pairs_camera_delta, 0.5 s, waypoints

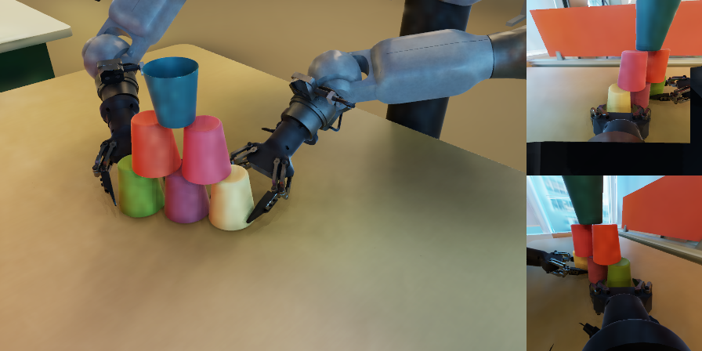R -201 34 786, 33 84 -43, -93 21 -30, 85. L -52 51 762, -61 75 -25, -72 -41 56, 86. Camera 496, 0 -82 -58

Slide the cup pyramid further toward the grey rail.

R: position x=+0 y=+1 z=+0 rotation rx=+0.1 ry=+0.1 rz=+0.0 grip=-28 | L: position x=+0 y=+2 z=-1 rotation rx=-0.5 ry=+0.3 rz=-0.2 grip=-28
